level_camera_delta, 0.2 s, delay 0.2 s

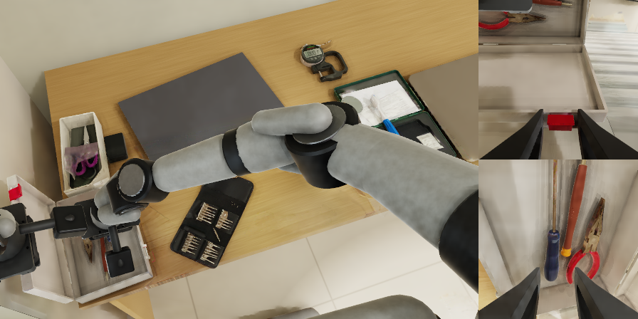R -259 796 277, -30 95 11, -90 -24 -36, 30. L -332 657 170, -10 99 -3, 36 1 -93, 30. Camera 851, 0 88 47, 100 0 0

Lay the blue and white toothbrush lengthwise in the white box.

R552451526509502480506 L500500500500500500495
